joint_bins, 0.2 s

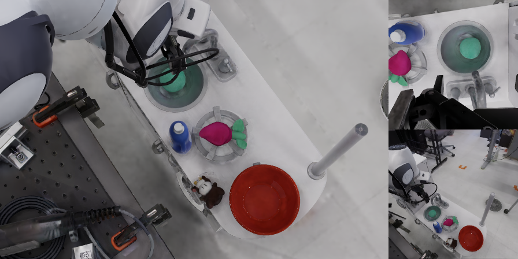R joints 11 51 5 -112 -14 163 32, 548 178 232, 0 1 -100, 8 100 1, 87. Camera 373 -220 1232, 13 21 -97, 85 -53 0

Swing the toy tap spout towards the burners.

129 141 127 143 128 126 130 254
